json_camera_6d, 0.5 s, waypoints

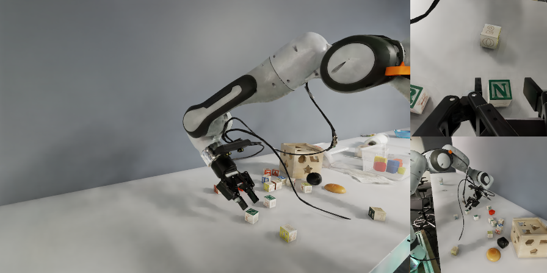R 137 204 614, 52 73 -44, -73 12 -68, 54. Camera 372, 1 -98 -19
{"arm": {"position": [0.137, 0.204, 0.614], "rotation": [0.441, -0.673, -0.594, -0.728, 0.119, -0.675], "gripper": 0.054}}

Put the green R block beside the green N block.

{"arm": {"position": [0.179, 0.147, 0.636], "rotation": [0.900, -0.364, -0.241, -0.290, -0.084, -0.953], "gripper": 0.054}}
